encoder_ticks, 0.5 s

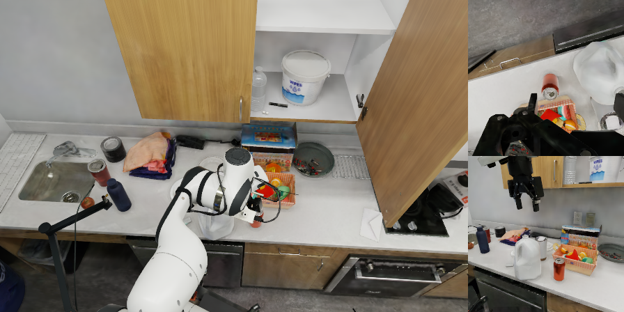R joints 1 -35 0 -141 0 112 -3, 397 8 417, 10 0 -99, -8 100 -1, 87. Camera -104 -195 1374, 58 26 -77, 42 -91 0
2057,1655,2051,446,2044,3327,2013,87

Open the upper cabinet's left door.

2117,1664,2046,538,2098,3542,1965,87
